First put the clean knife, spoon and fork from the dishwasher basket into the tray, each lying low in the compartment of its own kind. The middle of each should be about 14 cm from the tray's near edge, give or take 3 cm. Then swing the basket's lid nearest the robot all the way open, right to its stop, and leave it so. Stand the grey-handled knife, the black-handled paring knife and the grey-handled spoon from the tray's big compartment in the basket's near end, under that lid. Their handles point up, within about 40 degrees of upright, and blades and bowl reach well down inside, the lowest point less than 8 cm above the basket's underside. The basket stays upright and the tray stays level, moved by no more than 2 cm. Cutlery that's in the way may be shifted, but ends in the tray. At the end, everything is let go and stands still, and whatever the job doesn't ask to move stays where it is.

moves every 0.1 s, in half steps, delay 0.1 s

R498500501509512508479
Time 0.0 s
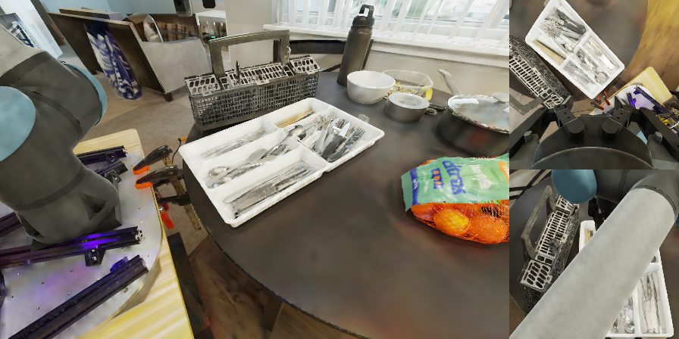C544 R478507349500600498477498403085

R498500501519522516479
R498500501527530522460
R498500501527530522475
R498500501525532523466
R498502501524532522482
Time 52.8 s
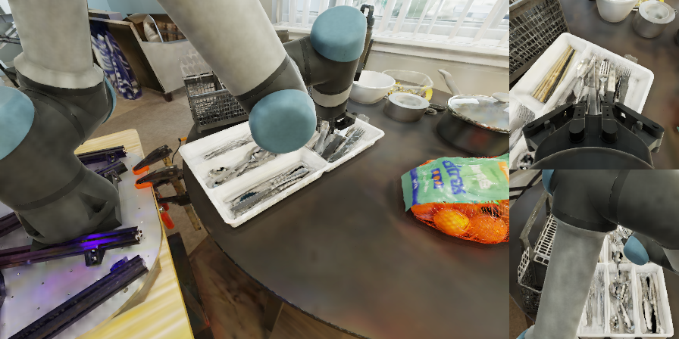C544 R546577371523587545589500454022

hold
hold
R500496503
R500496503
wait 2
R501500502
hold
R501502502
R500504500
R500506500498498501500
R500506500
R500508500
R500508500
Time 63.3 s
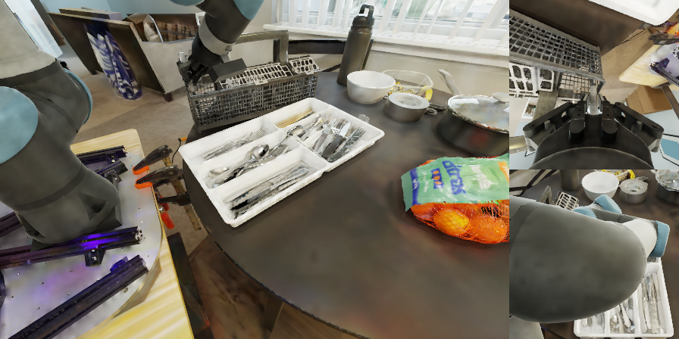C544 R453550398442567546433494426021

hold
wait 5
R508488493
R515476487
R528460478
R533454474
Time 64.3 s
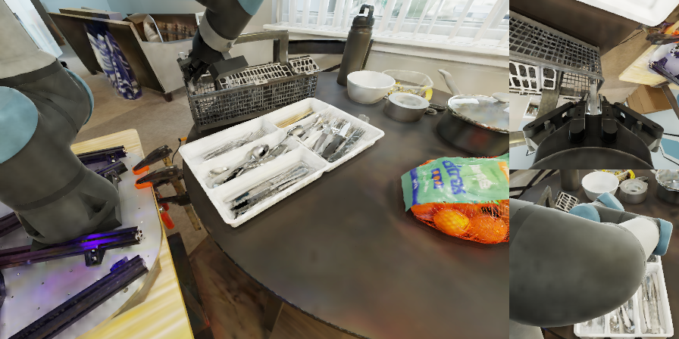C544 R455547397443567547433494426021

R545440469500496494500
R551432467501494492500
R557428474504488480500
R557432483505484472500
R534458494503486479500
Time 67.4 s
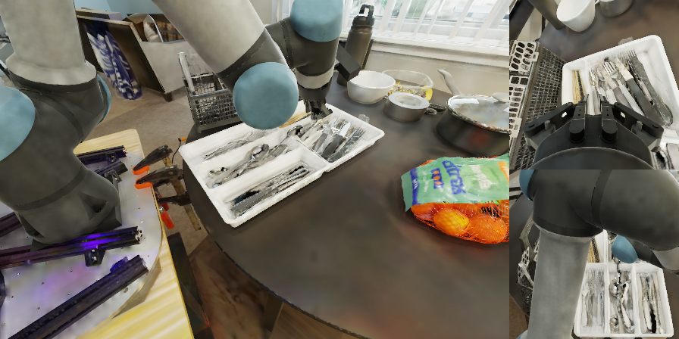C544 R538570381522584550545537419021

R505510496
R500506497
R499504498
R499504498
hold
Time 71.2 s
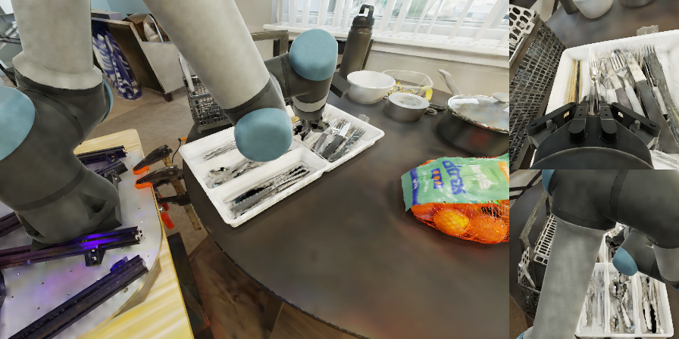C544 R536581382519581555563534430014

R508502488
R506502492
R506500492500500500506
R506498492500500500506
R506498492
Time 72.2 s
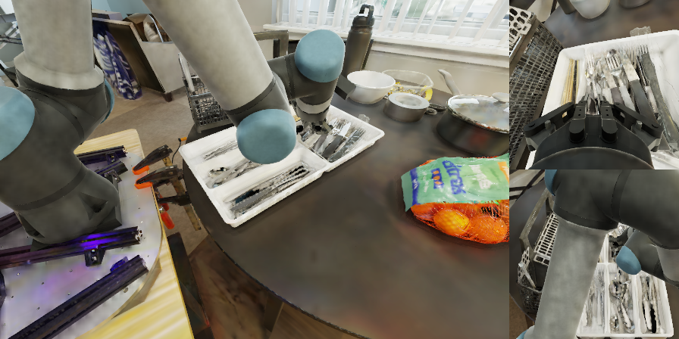C544 R538580380518582555563534430020

R500494503
R498494504
R497494505
R497496505
R498496507
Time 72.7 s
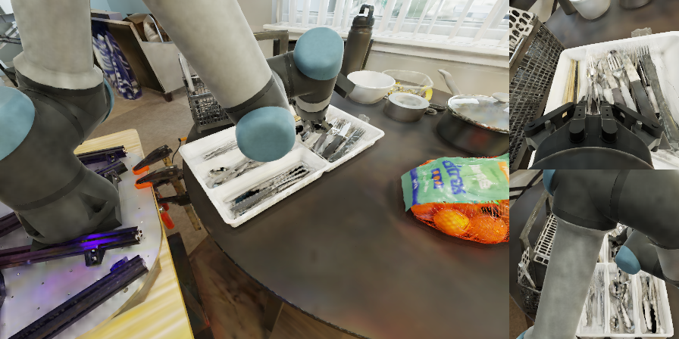C544 R537580381518581555562534430020

R498496504
R498496504
R500496503
R501496502
R501496502
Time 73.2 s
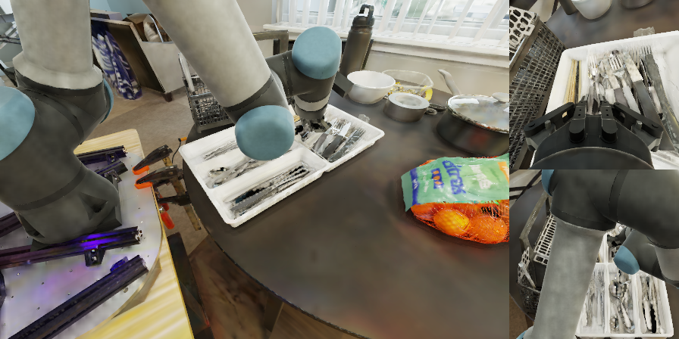C544 R537580381518581555562534430020

R502496499
hold
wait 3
R498500501500500500494
R498502504500502500494
R498502504502502499495
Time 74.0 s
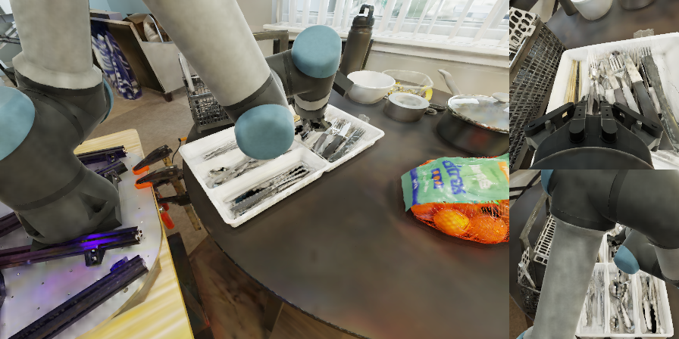C544 R537579381519581555563533429017

R497504505503502500496
R495506504
R495506504
R497508503
R497510503
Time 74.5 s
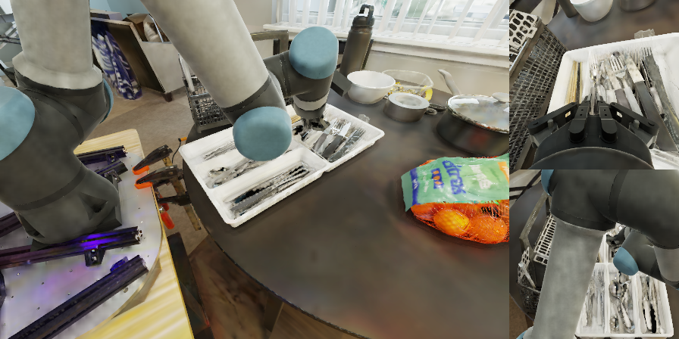C544 R536579382520581556562534429010

R498510501
R497510503
R497510503
R497510503
R497508500
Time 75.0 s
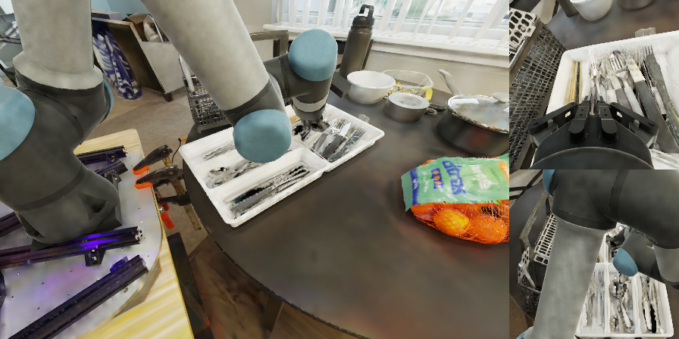C544 R536580382520581556562534429010

R497508500
R497508500
R498510501
R498508501
R498506501
R498506501
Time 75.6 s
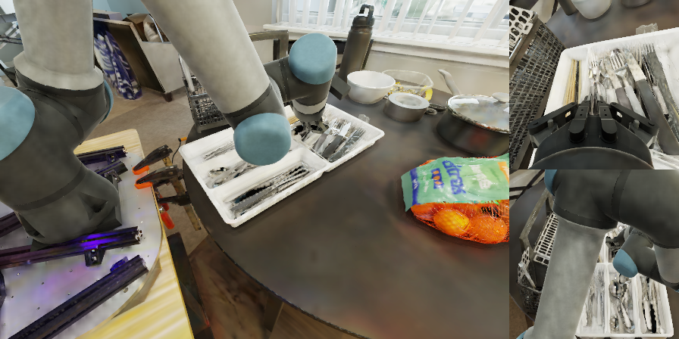C544 R536581382519581556562534429010

R498506501
R498506501
R498506501
R498508501
R500500500
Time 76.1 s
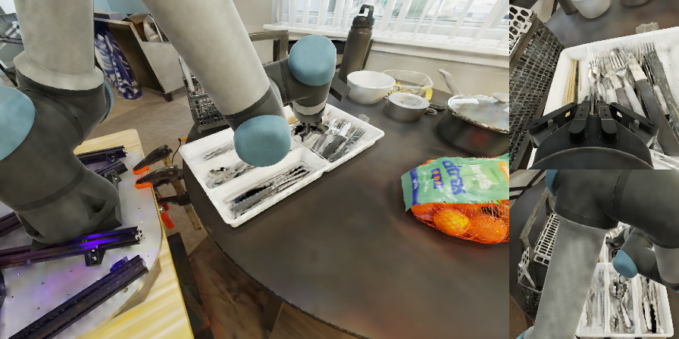C544 R536582382520581556562534429010

R500500500
hold
hold
R502502496
R505502493
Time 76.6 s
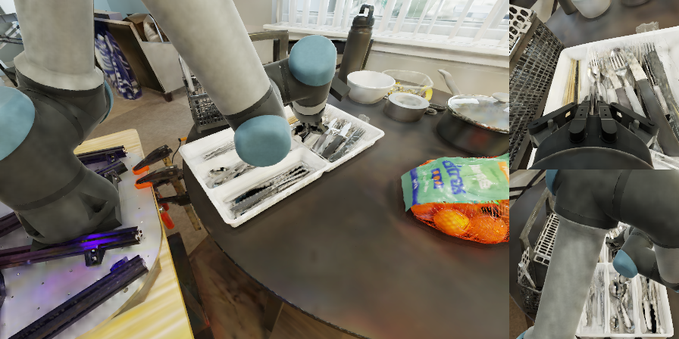C544 R536582382519581556562534429010

R506502489
R509502489
R506502489
R506500492500500500509
R505500490500500500509
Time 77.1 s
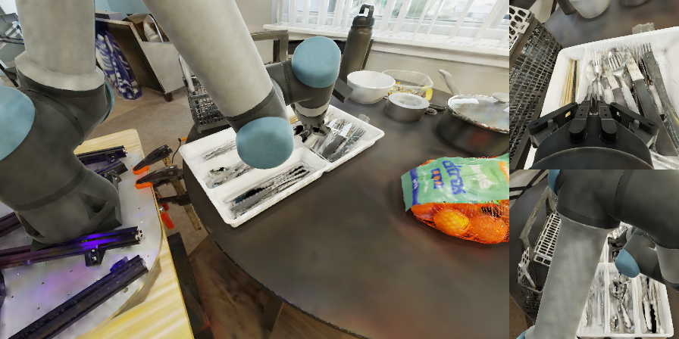C544 R537582381519581556562534429010

R506498492500500500509
R505498490
R503494495
R502490496
R502490499
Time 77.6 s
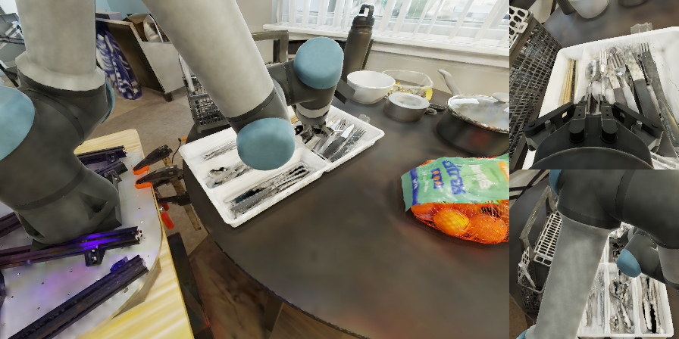C544 R538582380519581556562534430020

R500492500
R500496503
R498494504
R498494504
R498494504
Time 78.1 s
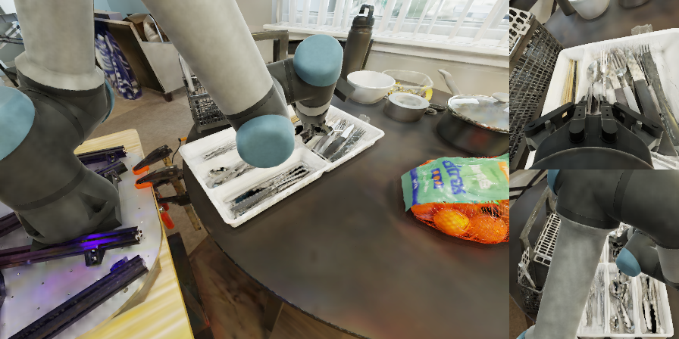C544 R538581380519581556562534429020

R498496504
R498496504
R500496503
R498496501
R500496500
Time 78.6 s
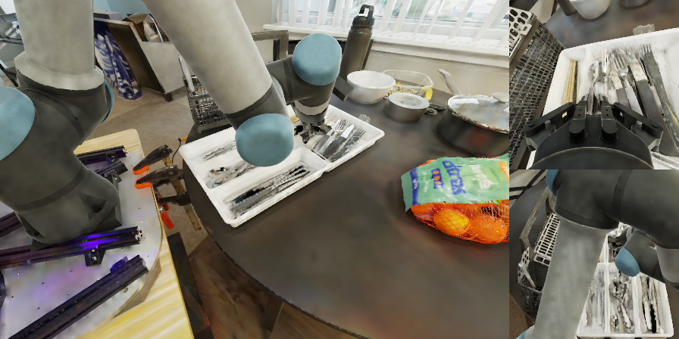C544 R537581381519581556562534429020

R500496500
R503496500
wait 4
R500500503
R498500504
R500500506
R501502504500502500494
R501502504500502500494
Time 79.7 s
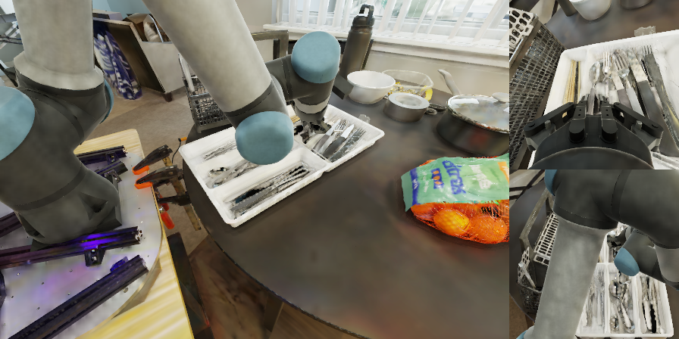C544 R537580382519581556562534429019

R500502506500500500495
R498504507
R500506506
R500506503
R500506500
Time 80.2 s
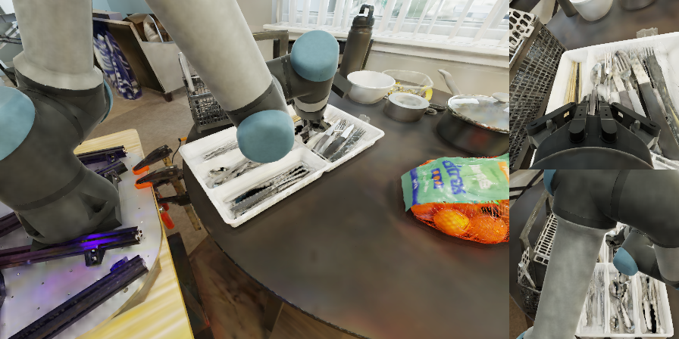C544 R537580383520581556562534429014

R500506500
R498508501
R500506500
R500506500
R500506500
R499506498
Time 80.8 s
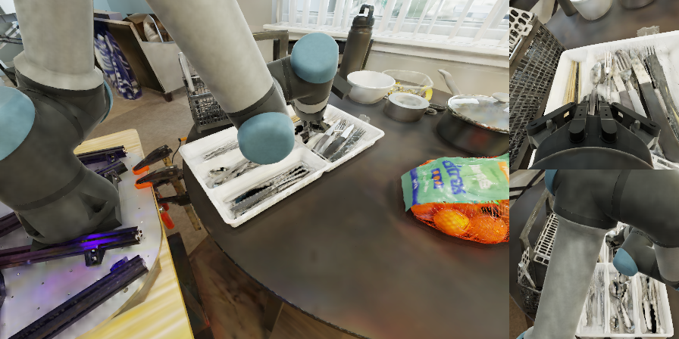C544 R537581383519581556562534429014

R499506498
R499506498
R500506500
R500506500
R499506498
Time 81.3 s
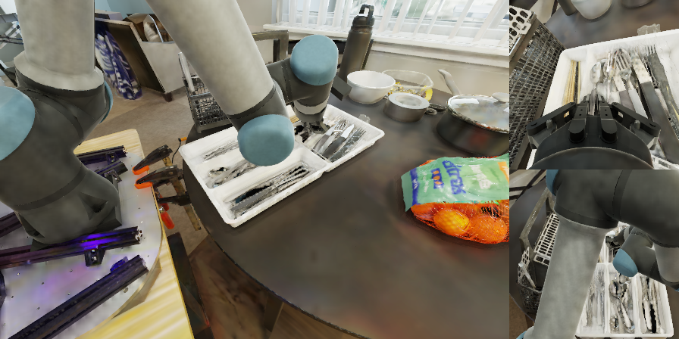C544 R537582383519581556562534429014

R499506498
R499506498
R499508498
R500500500
hold
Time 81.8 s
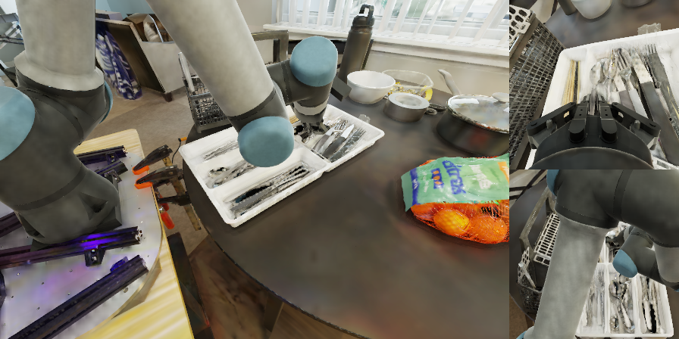C544 R537582383520581556562534429014

hold
hold
R502502496
R503504492
R505504490
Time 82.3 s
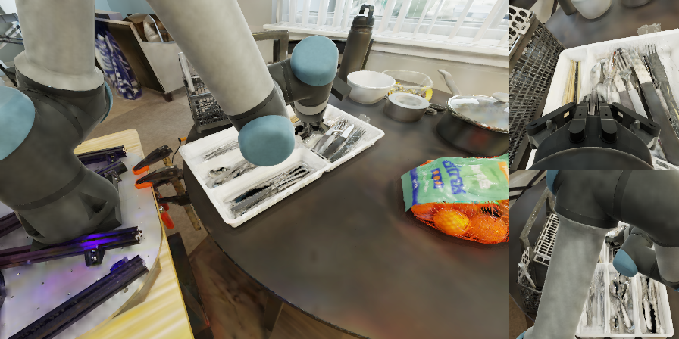C544 R538582383519581556562534429014

R505502490
R506502492
R505502490
R505502490
R505502490
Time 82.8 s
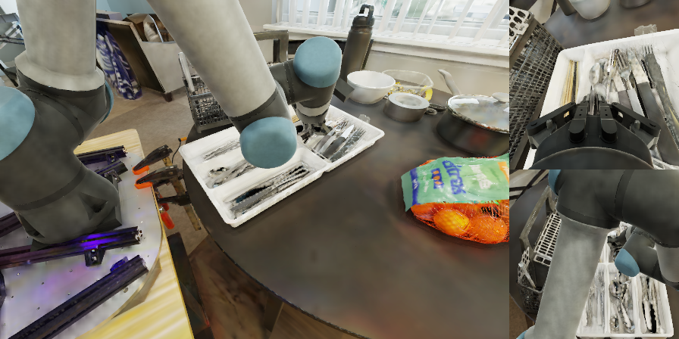C544 R538582382519581556562534430014

R503500495500500500506
R502496496500500500506
R497492500500500500505
R495490504
R497492503
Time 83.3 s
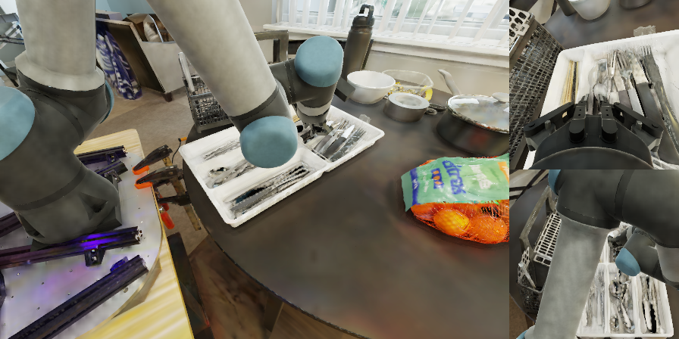C544 R538582382519581556562534430020

hold
hold
hold
R499498498503502503500
R496498498504502507500
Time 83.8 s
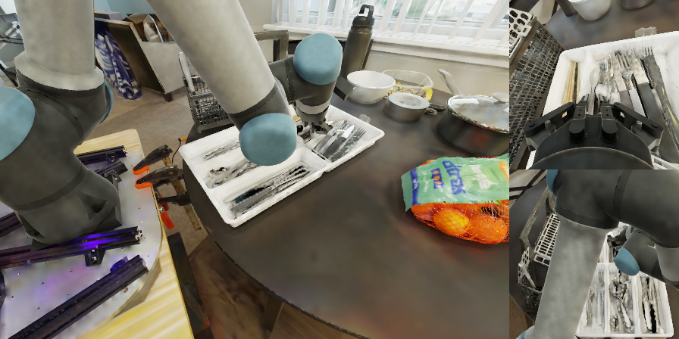C544 R538581382519580556562534430020

R496500498505504509500
R496500498504504510495
R496500498505504509495
R496500498505502512500
R499498498505502509500
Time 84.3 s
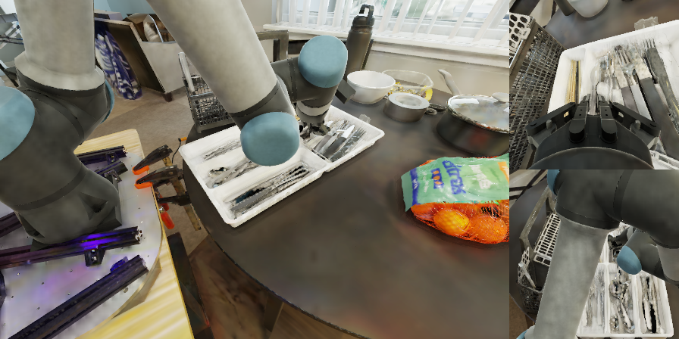C544 R537581382514580558558541430015

hold
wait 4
R500500500
R500502500
R500504500
R500506500
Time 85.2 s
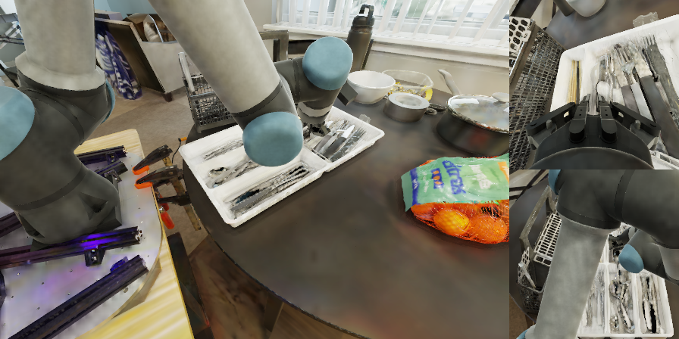C544 R537581382513579560556544430015

R498508501
R498508501
R498508501
R498508501
R498510501
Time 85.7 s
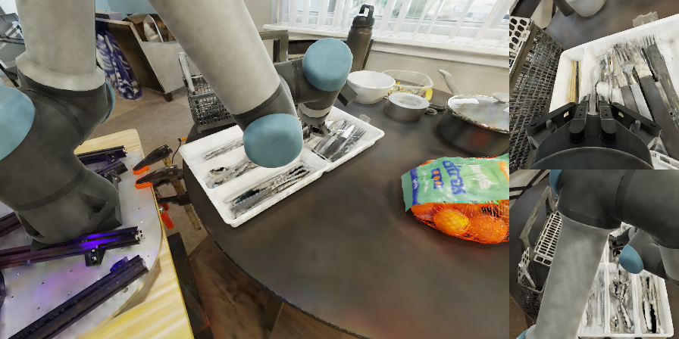C544 R537582382513579560556544430015

R497510503
R497508503
R497508503
R497508503
R497510503
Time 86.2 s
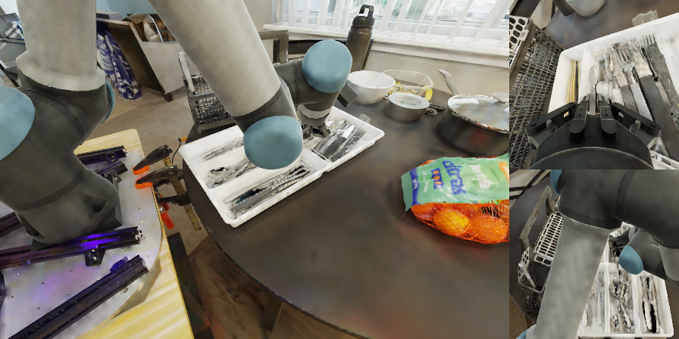C544 R537582382513579560556544430015

R498508501
R498506501
R498506501
R498506501
R498506501
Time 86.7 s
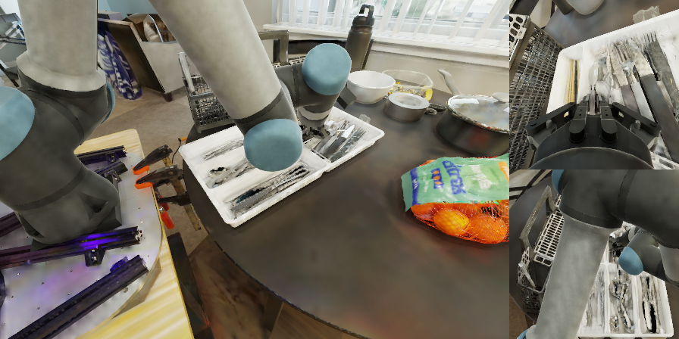C544 R537583382513579560556544430015

R500500500
hold
hold
hold
hold
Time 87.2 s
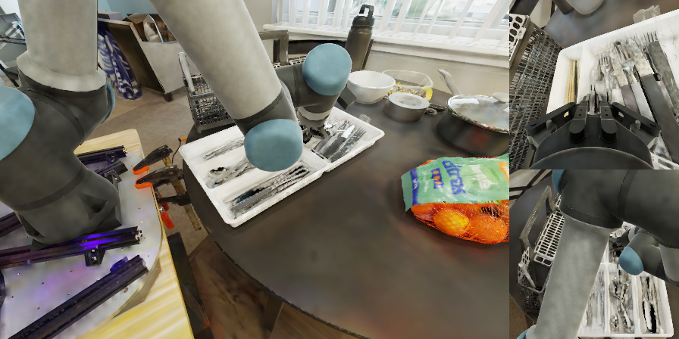C544 R537583382513579560556544430015

hold
R500502500
hold
R501504502
R500504503
R500504503
R498504501
R497506503
R500500500
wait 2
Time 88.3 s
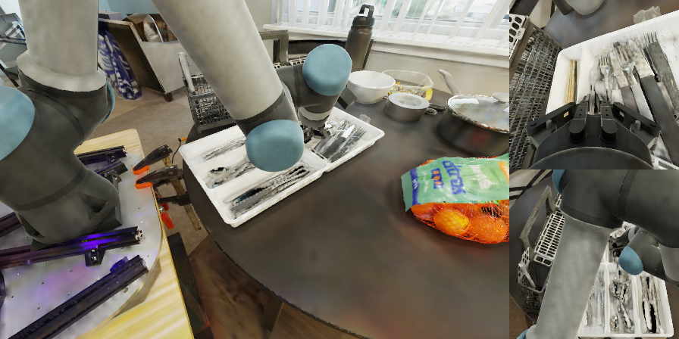C544 R537584382513579560556544430015

hold
R500502500500500500485
R500502500500500500485
R500502500500500500487
R497500500500500500492
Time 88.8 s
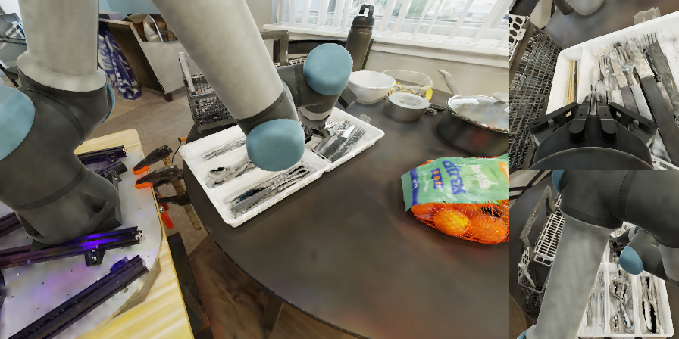C544 R537583382513579560556544430008

R497500500500500500493
R497500500500500500493
hold
hold
hold
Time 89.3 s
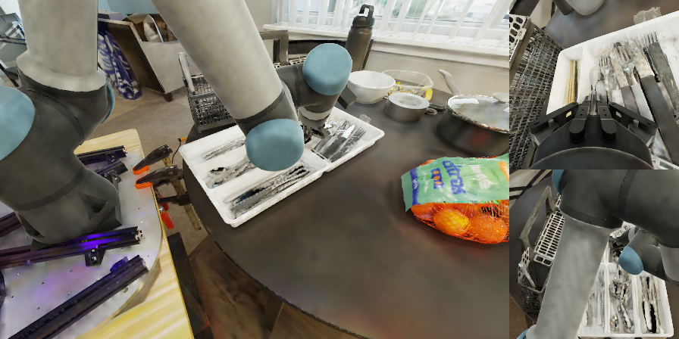C544 R537583382513579560556544430007

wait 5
R502500499499498498493
R502500496495494497493
R503500495493492495493
R500500500500500500493
R500500500500500500493
hold
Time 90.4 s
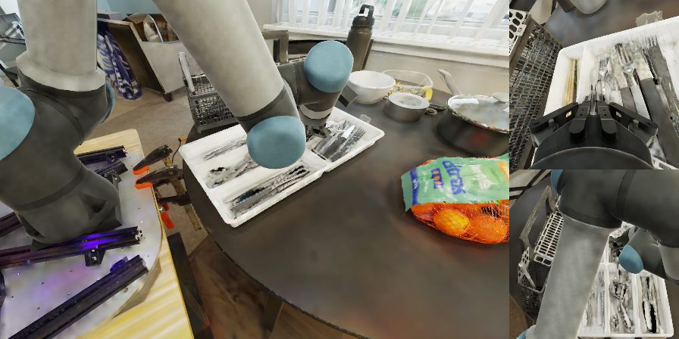C544 R537583382513580559559542431007

hold
hold
hold
R503494500500500500514
R504490499
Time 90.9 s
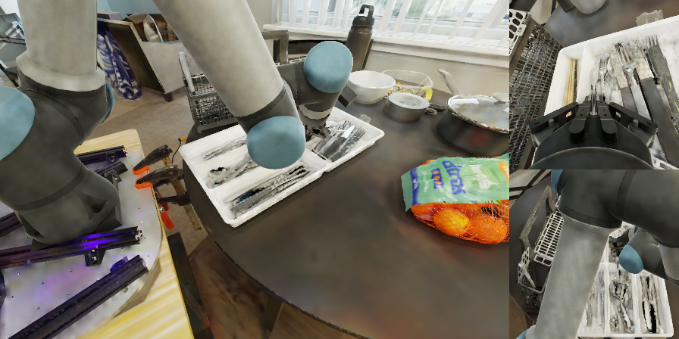C544 R537583382512580559559542431007

R508482501500500500494
R511478501500500500482
R516474500500500500480
R518474500
R500500500
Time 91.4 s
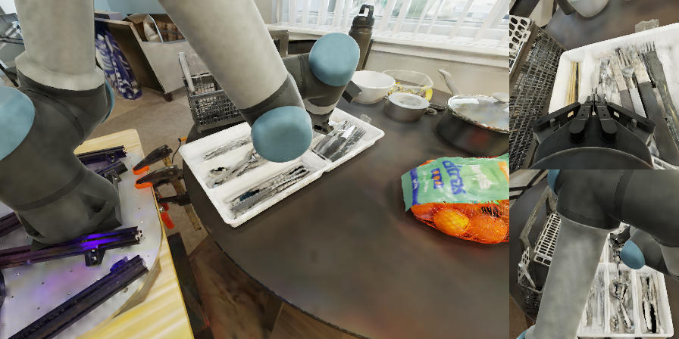C544 R539580382512580559559542431001

R500500500
hold
R508490501
R503496500
R503496500
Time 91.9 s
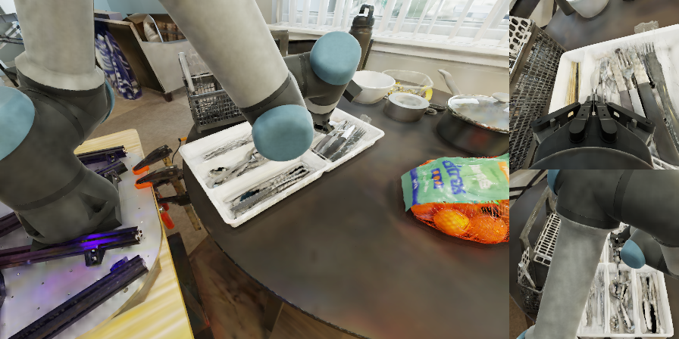C544 R539580382512580559559542431001

R503488500492500499514
R504478499485500497500
R502468499475500495511
R500464497468500493500
R496468498462500493506
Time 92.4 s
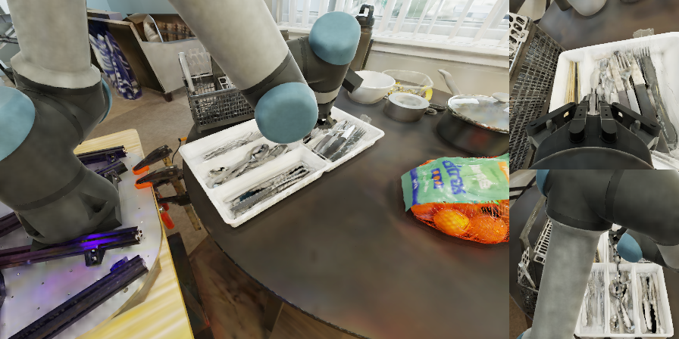C544 R539577381513586549559533426014

R492476499462500493507
R489482499462500493513
R489482499462502493507
R489482499461502492513
R489482499461500492507
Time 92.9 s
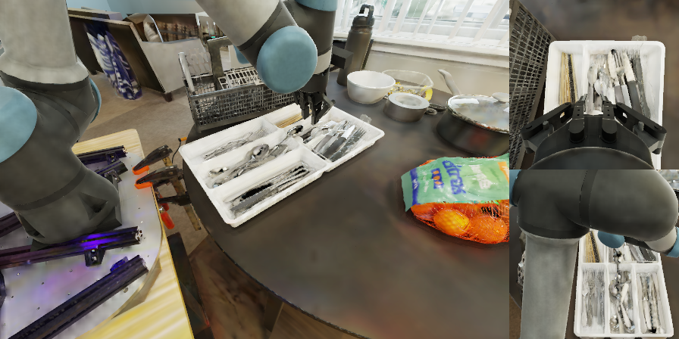C544 R537573380518596520560506420027

R493486501476500494507
R500490503490500498500
R501494504
R503494503
R500496503
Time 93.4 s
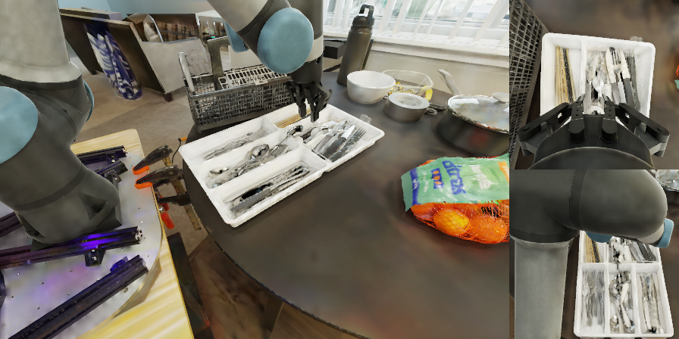C544 R535571380520598507559493420034

R501496502
hold
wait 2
R500502500507500505500
R500506500516500510500
R499510498526500517491
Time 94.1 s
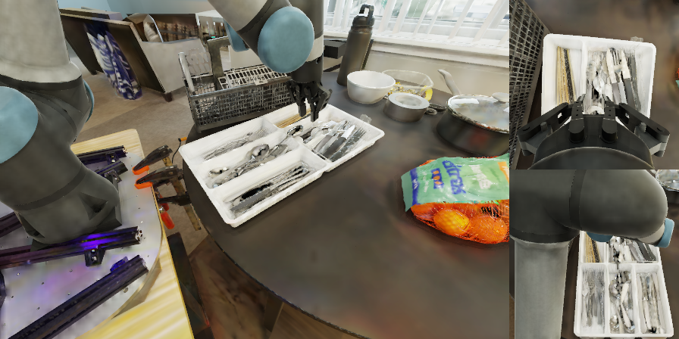C544 R535571380519598509560496420034

R499514498531500521491
R499518496535500525486
R499518496537500524494
R499518496531500521491
R500520497522500516500
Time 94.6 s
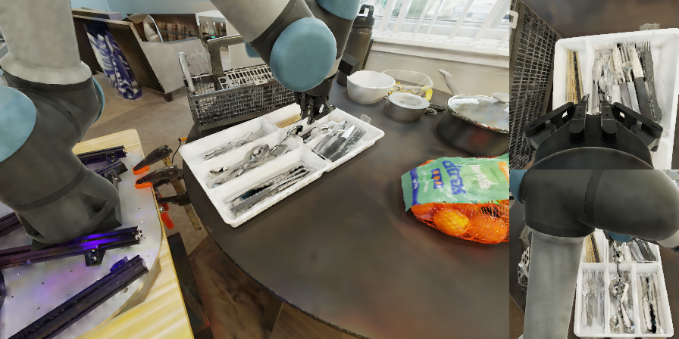C544 R535574380503594534558526423019

R500516497512500511500
R500516497505500506500
R500514497
R500518497
R500516497
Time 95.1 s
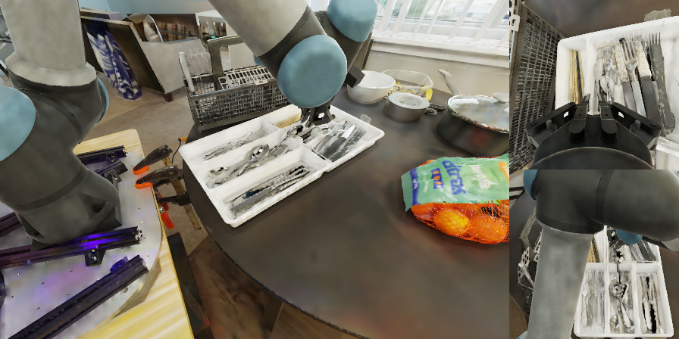C544 R535576381497591541556536426015

R499516498
R499514498
R497512497
R497512497
R496512498
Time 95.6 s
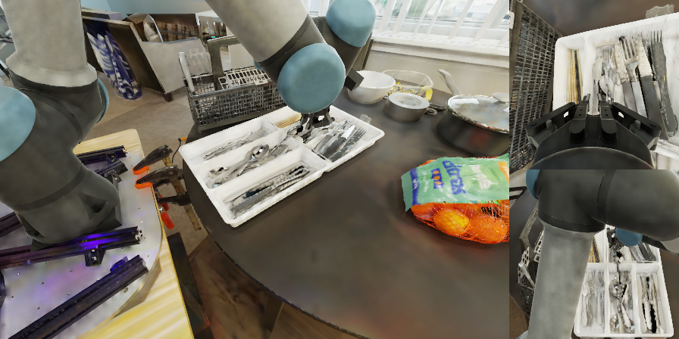C544 R535578381497591541556536426015

R497514500
R497514500
R497514500
R497512500
R497512500
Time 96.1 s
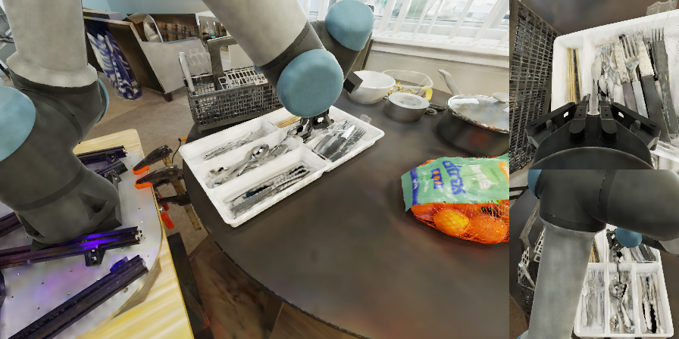C544 R535579381497591541556536426015

R497512500
R497512500
R496512501
R494512500
R494512500
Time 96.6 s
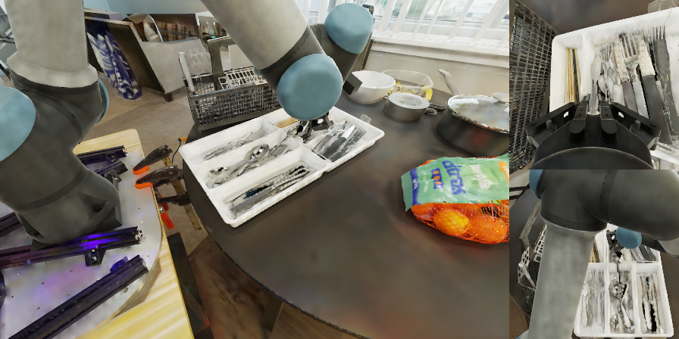C544 R535580381497591541556536426015

R497510500
R497508500
R497508500
R497506500
R499506498
R499504498
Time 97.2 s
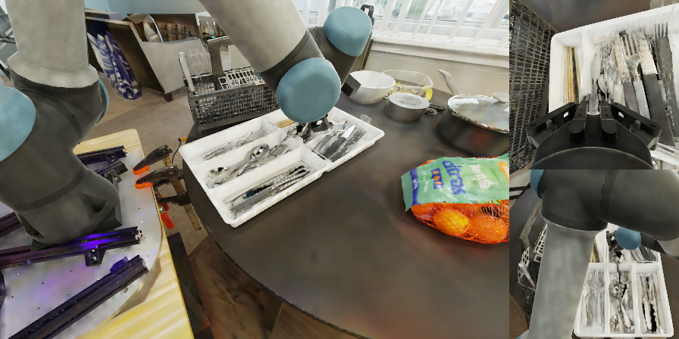C544 R534581381497591541556536426015

hold
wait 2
R500502500
R500504500
R500506500
R499506498
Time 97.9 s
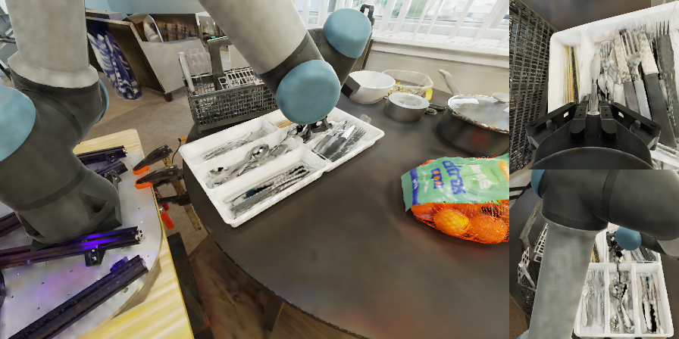C544 R534582381497591541556536426015

R499504498
R499504498502502499500
R500504500
R500504500
R500504500
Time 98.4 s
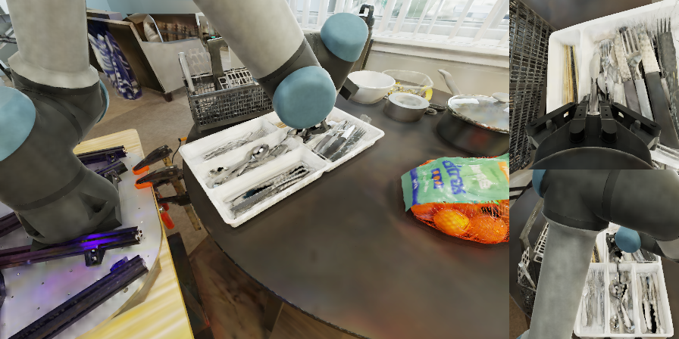C544 R534583381497591542556536425015

hold
R500504500
hold
hold
R500502500
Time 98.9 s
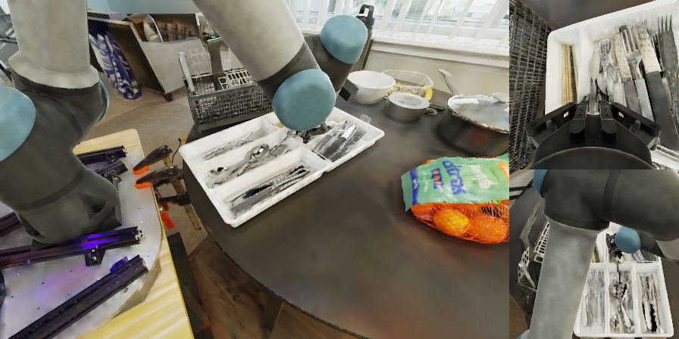C544 R534584381498591542556536425015

R500504500
R500504500
hold
R500502500
R500504500
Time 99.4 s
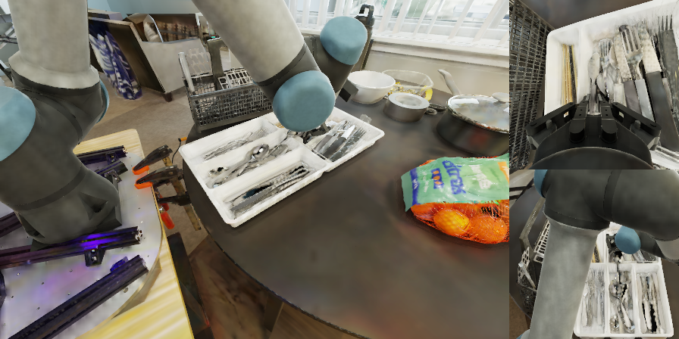C544 R534584381498591542556536425015

R502504499
R500500500
R500500500
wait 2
R500500500500500500485
R500500500500500500485
R500500500500500500487
